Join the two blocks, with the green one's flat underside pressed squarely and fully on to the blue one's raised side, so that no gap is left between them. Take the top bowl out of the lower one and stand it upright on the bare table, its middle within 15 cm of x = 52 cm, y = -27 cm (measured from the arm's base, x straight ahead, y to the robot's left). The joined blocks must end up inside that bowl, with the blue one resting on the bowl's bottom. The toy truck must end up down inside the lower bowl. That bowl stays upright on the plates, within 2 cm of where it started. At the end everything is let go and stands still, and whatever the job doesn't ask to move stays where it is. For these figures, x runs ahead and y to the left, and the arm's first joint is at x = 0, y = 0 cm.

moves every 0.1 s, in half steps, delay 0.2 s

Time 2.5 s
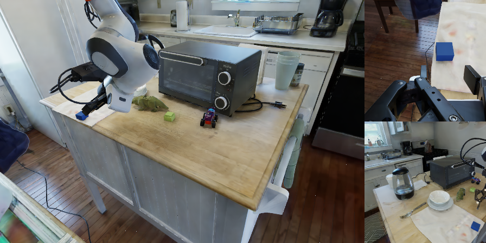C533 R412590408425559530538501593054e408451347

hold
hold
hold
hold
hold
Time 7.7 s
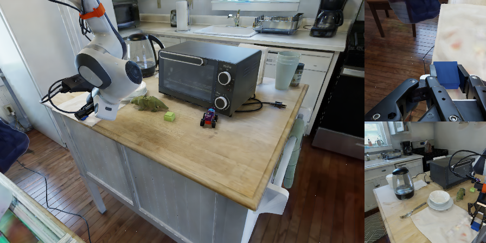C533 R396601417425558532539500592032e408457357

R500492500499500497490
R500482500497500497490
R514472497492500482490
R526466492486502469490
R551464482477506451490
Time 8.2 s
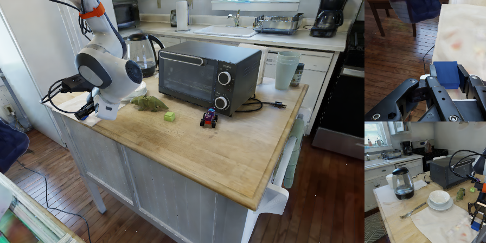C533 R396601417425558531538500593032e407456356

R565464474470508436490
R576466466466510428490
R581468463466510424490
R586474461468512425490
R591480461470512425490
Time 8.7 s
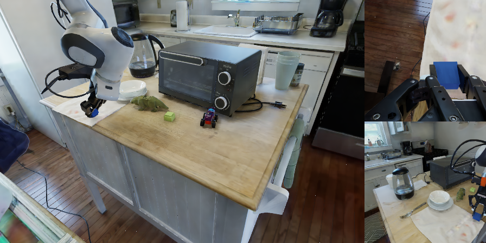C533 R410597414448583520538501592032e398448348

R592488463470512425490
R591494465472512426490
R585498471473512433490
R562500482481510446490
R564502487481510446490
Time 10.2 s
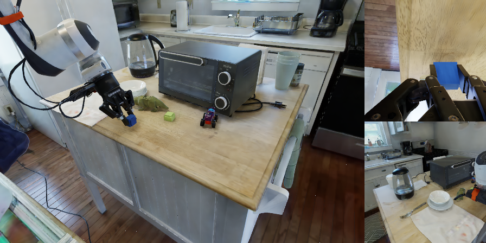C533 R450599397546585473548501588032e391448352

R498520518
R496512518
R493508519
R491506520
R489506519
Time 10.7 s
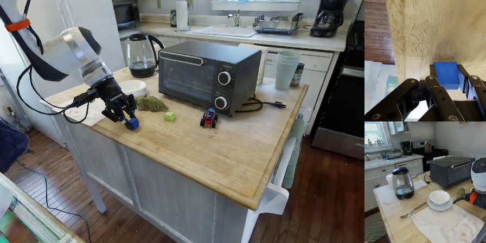C533 R452602397550582471549501587032e391451357

R489508517
R490508516
R494508511
R498506506
hold
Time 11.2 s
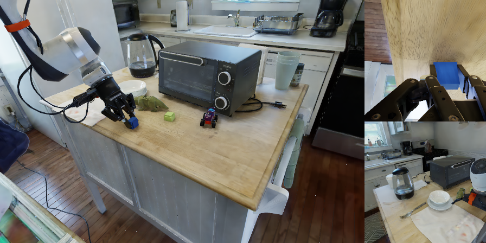C533 R451602399551581472548500588032e390451358

hold
hold
hold
hold
hold
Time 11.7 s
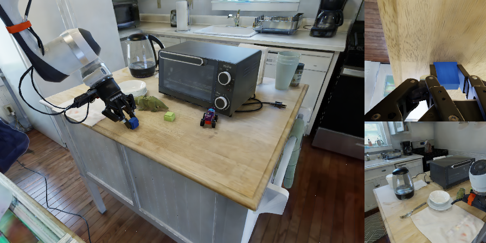C533 R451603399551581472548500588032e390452359

hold
hold
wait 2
R499498497499500502522
R499498497499500502522
R499498497499500502522
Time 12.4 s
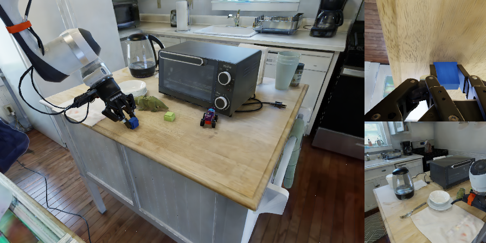C533 R451603399551581472548500588032e390452359

R497498497499500502515
R499498497499500502506
R497498497
R497498497
R496498499
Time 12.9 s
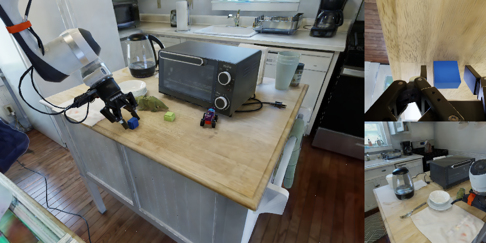C533 R451603399551581472548500588054e390452359

R496498499
hold
hold
hold
R497494501502500505500
R497492501507500511500
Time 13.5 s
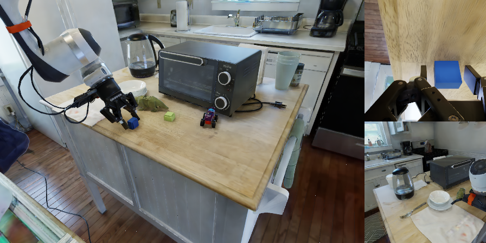C533 R451603399550582472548500588054e390452359

R500490500514500526500
R501490498522500540500
R501488496530500553500
R501488496533500557500
R502488494527500544500
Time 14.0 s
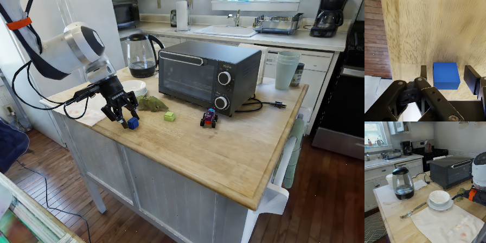C533 R450603400537590478548501588054e393450355

R497490497526498541500
R489496500520498533500
R487500502520498539500
R489502502518498532500
R489504500522498544500
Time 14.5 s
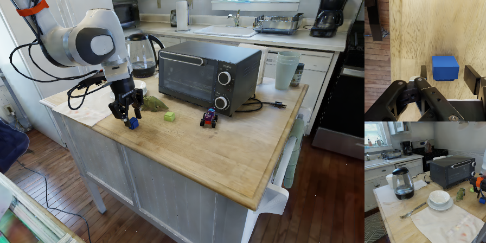C533 R452601399508600496549500587054e400447345

R489504500526498556500
R492502505533498567500
R500502513537498573500
R501508520539498576500
R502518524539498576500
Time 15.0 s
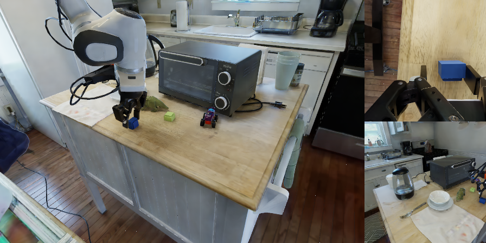C533 R450599397478597514549499587054e406448340

R499526527534498570500
R501530528531498567500
R499530527525498556500
R499530527519498547500
R497526525512500536500
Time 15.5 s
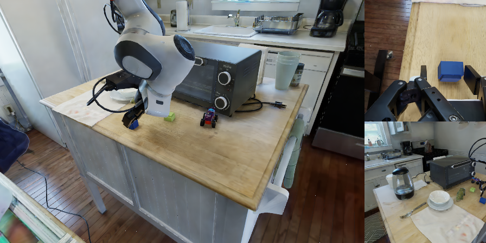C533 R450598397442574534548497588054e422455337

R494524521506500530500
R494522517503500522500
R493520512500498517500
R494518511499498515500
R493516508498500512500
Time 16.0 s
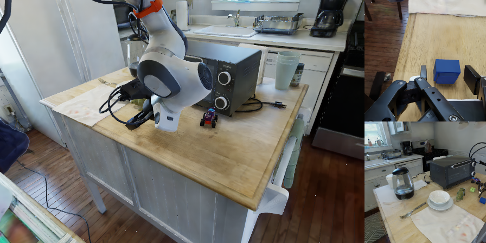C533 R451600399432561540548497588054e432464337

R494514506496500511500
R492514505496500511500
R492514505496500511500
R494514504495500509500
R497512503495502507500
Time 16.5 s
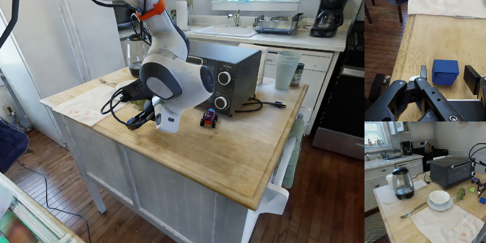C533 R451600399430559540548497588054e434465337

R499508502494502504500
hold
hold
R499496497
R497496497
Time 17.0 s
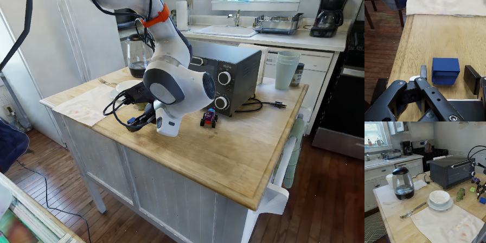C533 R450602400428557540549500587054e436468338

R497496497
R496498494
R498496495
R497496497
R497496497
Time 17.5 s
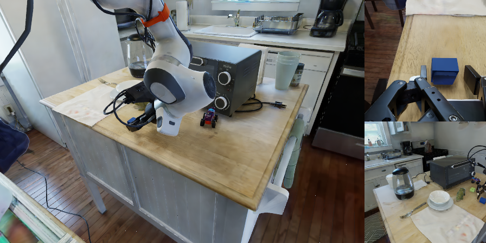C533 R450602400428557540549500587054e436468338

R497496497
R497496497501498498460
R499496496500498500460
R499498496500500500460
R499498497500500500460
R499500497500500500468
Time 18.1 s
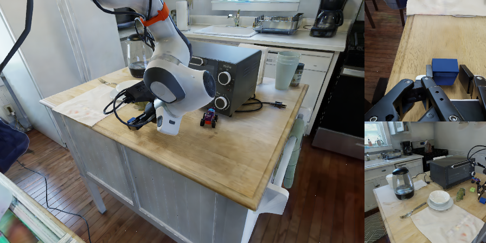C533 R450602400428557539548500588037e436468338

R497500497500500500468
R497500497500500500468
R497500497
hold
hold
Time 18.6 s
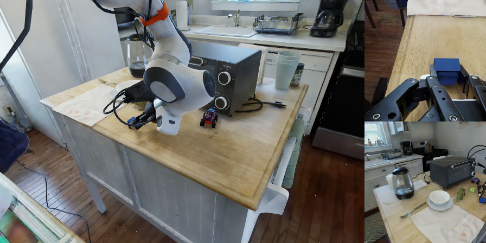C533 R450602400428557539548500588032e436468338

hold
R500494500498500495490
R502486501495500492490
R502482501488500474490
R504482499478500460490
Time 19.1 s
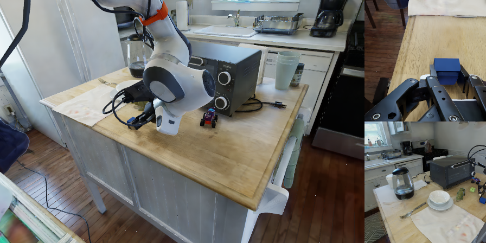C533 R450601400428558539548501588032e434466338

R503484497468500442490
R499484496461500431490
R496484494458500423490
R495484490458502421490
R496488488460502422490
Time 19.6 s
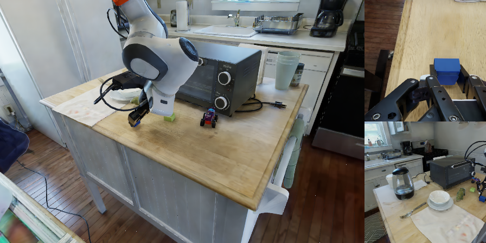C533 R452600400447580528547501588032e422457340

R501492485462502422490
R503496486465502428490
R502498494477502447490
R503500499481502453490
R508500501486502461490
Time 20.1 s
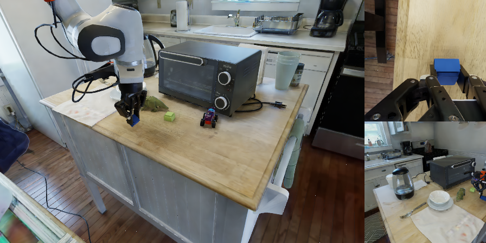C533 R451599399492600501547503588032e403447342

R512504502483502458490
R508504507489500466490
R505506510482500455490
R505510508478500454490
R508516507474500448490
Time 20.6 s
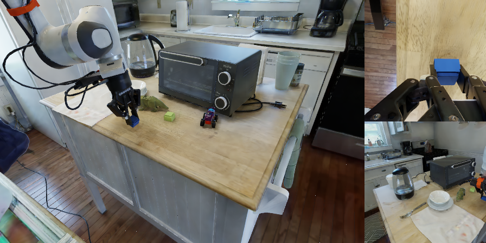C533 R452598397519597488548501588032e397446345

R510520512476500455490
R517524519480500461490
R520528520485498471490
R521530518489498479490
R520530516491498488490
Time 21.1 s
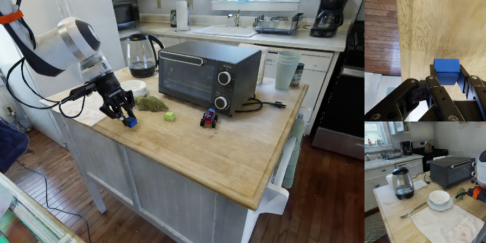C533 R450599396544586476549500587032e392447350

R518528515494498494490
R516522514495498496490
R514518516
R510516514
R507514515
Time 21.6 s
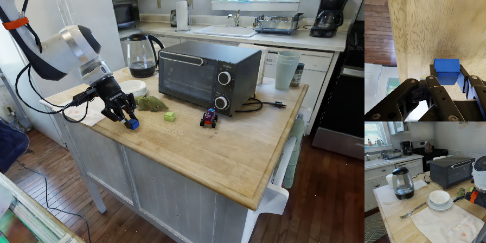C533 R452601396549583472549500587032e392450355

R507514515
R506514513
R505512510
R502508505
R499504502
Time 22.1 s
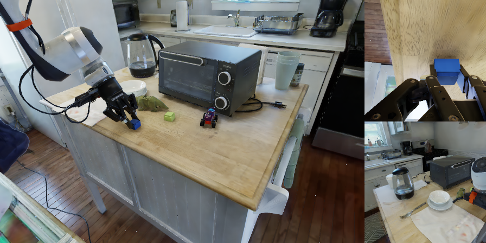C533 R453602397550582472549500587032e392451357

hold
R496496501
R496496499
R496496499
R497496497
R499496497
R499496497
R499496497
R499496497
R499496497502500501523
R499498497502500501523
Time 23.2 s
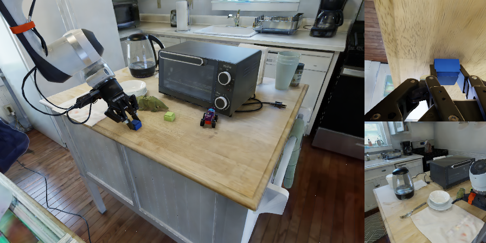C533 R453603398551581472548501588032e392452359

R499498496502500501523
R498498495500500500515
R497500497500500500506
hold
hold
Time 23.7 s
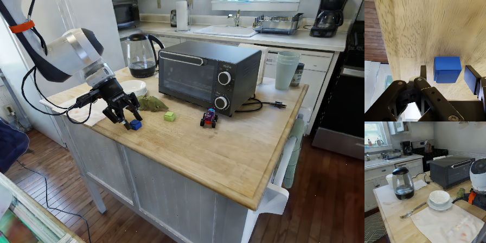C533 R453603398551581472548500588055e392452358

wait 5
R497488503
R494474506
R483442517501494503500
R472416526501488504500
R461404550502470511500
R455404567504454518500
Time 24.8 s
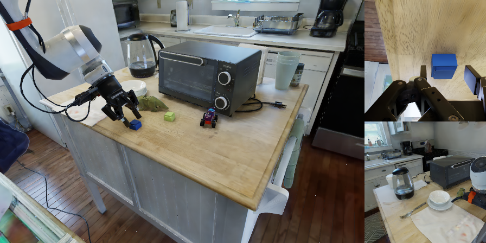C533 R452600400552581474547499588055e391450356

R449414588503434527500
R447426604503422533500
R448438615500412536500
R453448617497410537500
R470466589497432526500
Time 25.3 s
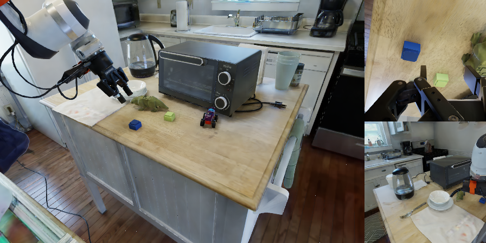C533 R445583416547588493515500599055e388444343

R476472591496434524500
R484484573496448518500
R481482587495442519500
R487490576495452515500
R482492598491442518500
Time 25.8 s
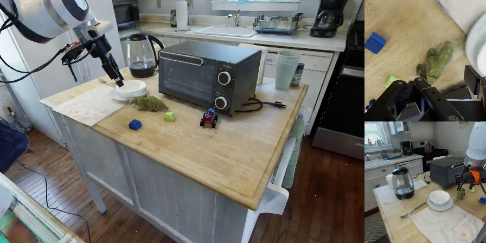C533 R438575431532595508472501596055e387443340

R487502583492452516500
R482502604486438521500
R479506618480428520500
R472508637477418523500
R474514637477422522500
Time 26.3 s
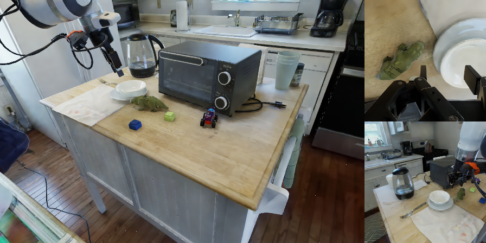C533 R433571444518598513441500581055e388444344

R476524630478430520500
R484530609481444517500
R486532591484454514500
R491530571488466510500
R492526557490476509500
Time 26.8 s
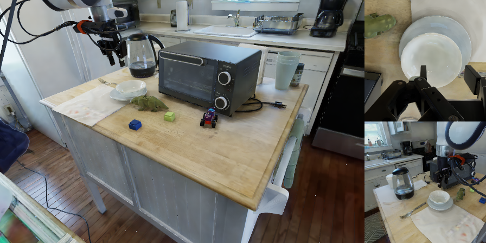C533 R428569462506600505413503549055e391451357

R495522543493484508500
R497520533495488509500
R497518525497492508500
R497518520497494508500
R496520518497496508500
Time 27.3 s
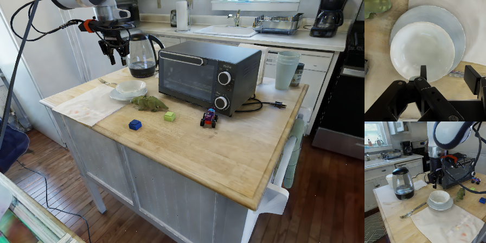C533 R427570469503600501407503538055e394456363

R494520517497496508500
R496518518498498506500
R498514512
R499508508
hold
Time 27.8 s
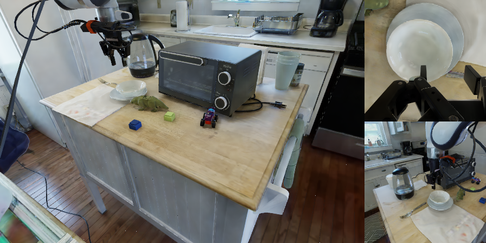C533 R426572470501600499407501536055e394457366

R498496499
R499494497
R499494496
R498496495
R498496495
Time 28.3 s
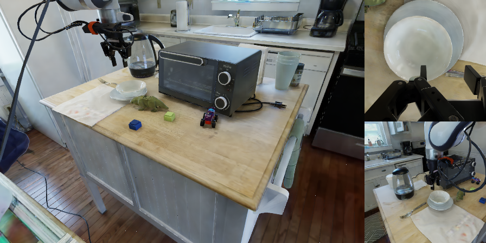C533 R426573472500600499407500536055e395459367

R498496495
R498496495
R498496495
R498496495
R491502497498500493469
R484508498496500488469
R466524505490500469473
R452538510484502451482
R448554515481502442492
R450566520479502439500
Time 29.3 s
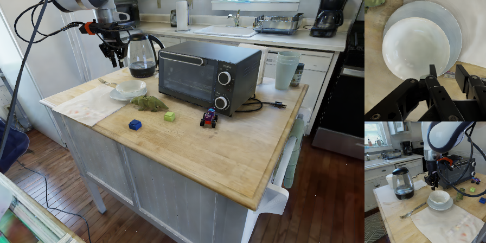C533 R423573472507600497406507535028e392459368

R480572520484502450500
R509572522489502460500
R532558522495504473500
R542546519499504480500
R536530517499502485500
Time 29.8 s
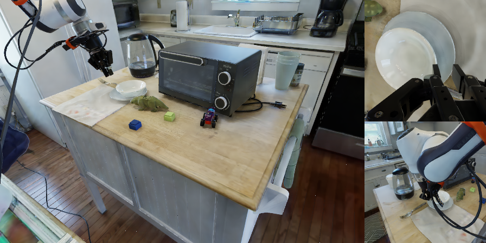C533 R413583471534593485412537531023e382464375

R527520518500502487500
R516512521502500488500
R510510519502500490500
R508510518502500490500
R509510516503502491500
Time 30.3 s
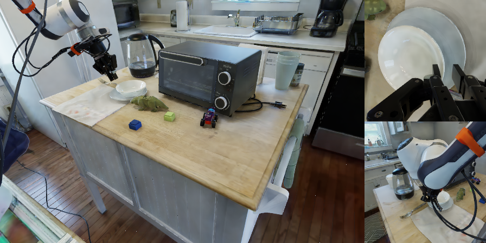C533 R417587471538591484414541531023e382468379

R509510516502502490500
R508510513502500494500
R504508512
R504506508
R503500503
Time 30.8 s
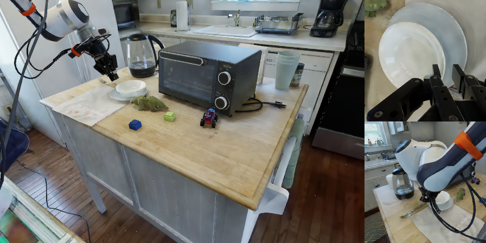C533 R417588473541590484416544532023e381469380

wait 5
R501508498
R501516498
R503522497
R506530496
R508532496
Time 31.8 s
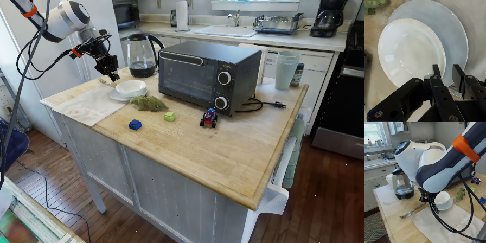C533 R418589474541590484416544532023e381470381

R508532496
R508526496
R507520498
R505514498
R503510499
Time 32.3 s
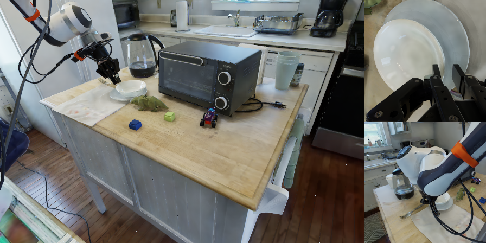C533 R419593473541590484416544531023e381471382

R503510499
R503510499
R503510499
R503508497
R503506497
R501504498
